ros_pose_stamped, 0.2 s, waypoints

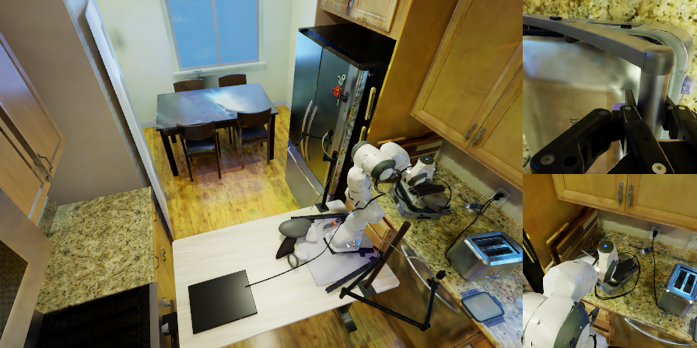R 449 20 207, 34 2 -94, -90 30 -32, 20. Camera -834 -745 1411, 23 70 -67, 95 -31 0
pose: {position: {x: 0.4486, y: 0.0196, z: 0.2069}, orientation: {x: -0.586, y: 0.791, z: -0.094, w: 0.146}}
gripper: {position: 0.0204}

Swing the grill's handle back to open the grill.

pose: {position: {x: 0.4830, y: 0.0090, z: 0.2541}, orientation: {x: -0.580, y: 0.775, z: -0.145, w: 0.205}}
gripper: {position: 0.0000}
